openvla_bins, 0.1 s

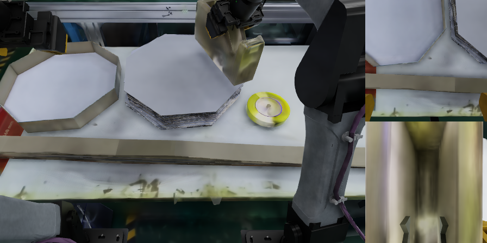R 114 -240 613, -21 20 96, 91 -32 27, 64. L -274 -131 417, 0 18 98, 100 -3 0, 93. Camera 551, 0 -61 -80

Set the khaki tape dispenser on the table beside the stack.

137 129 128 128 129 131 63 128 128 128 128 128 128 255
